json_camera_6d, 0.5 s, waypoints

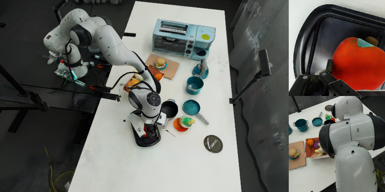R 6 205 1131, -11 56 82, -50 -74 44, 78. Camera 1112, 1 -54 -84
{"arm": {"position": [0.006, 0.205, 1.131], "rotation": [-0.856, 0.364, -0.367, -0.505, -0.742, 0.442], "gripper": 0.078}}

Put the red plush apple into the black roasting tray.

{"arm": {"position": [0.006, 0.205, 1.131], "rotation": [-0.856, 0.362, -0.368, -0.504, -0.742, 0.443], "gripper": 0.088}}
